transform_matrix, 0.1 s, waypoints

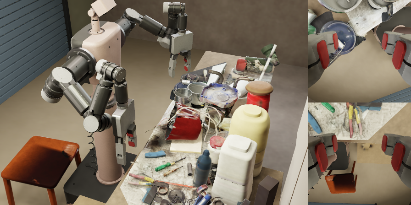R 347 -425 191, 3 1 -100, -3 -100 -1, 106. L 353 368 192, -1 -1 -100, -61 -80 1, 106. Camera 883 -1532 1310, -29 77 -56, 94 35 0
right matrix: 0.999 -0.028 0.030 0.347 -0.028 -1.000 0.012 -0.425 0.030 -0.013 -0.999 0.191; gripper: 0.106
left matrix: 0.795 -0.606 -0.009 0.353 -0.606 -0.795 -0.009 0.368 -0.001 0.013 -1.000 0.192; gripper: 0.106

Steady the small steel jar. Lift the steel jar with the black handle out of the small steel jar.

right matrix: 0.999 -0.031 0.030 0.347 -0.032 -0.999 0.012 -0.426 0.030 -0.013 -0.999 0.191
left matrix: 0.353 -0.936 -0.012 0.358 -0.936 -0.353 -0.008 0.320 0.003 0.014 -1.000 0.186
